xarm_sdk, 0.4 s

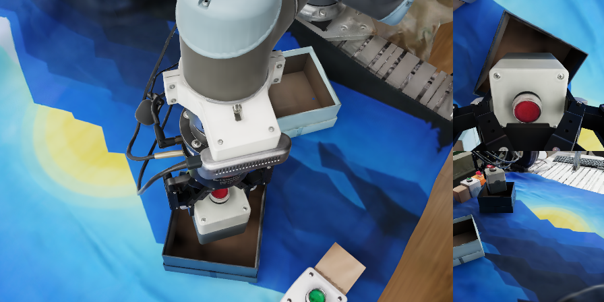R 569 170 142, 1 -1 -100, 83 -56 1, 76. Camera 780 327 755, -40 -28 -87, -62 79 3
arm.set_servo_cartesian([569.0, 169.7, 142.2, 179.3, -0.1, 55.8])
arm.set_gripper_position(725)

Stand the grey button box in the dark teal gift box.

arm.set_servo_cartesian([568.0, 170.1, 76.3, 179.4, 0.0, 55.8])
arm.set_gripper_position(343)
